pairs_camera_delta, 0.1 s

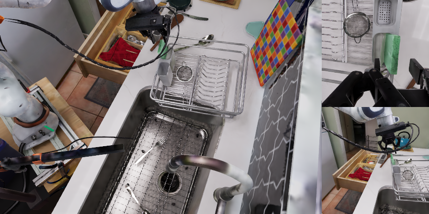R -4 -279 920, 28 49 83, -94 -4 34, 50. Camera 1135, 0 -45 -89

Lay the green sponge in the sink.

position x=+7 y=+14 z=+31 rotation rx=+0.2 ry=+0.3 rz=+0.5 grip=+1
